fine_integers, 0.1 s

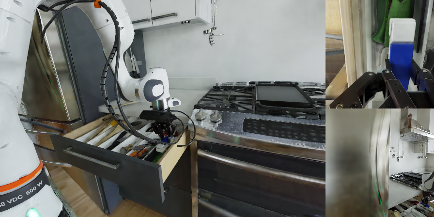R 523 -40 -88, 1 -4 -100, -22 97 -4, 31. Camera 13 -510 312, 69 64 -32, 66 -75 -8
52292,-3952,-8771,-3527,31180,-701,3145

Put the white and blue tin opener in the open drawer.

52249,-4220,-9855,-3692,31175,-1100,0
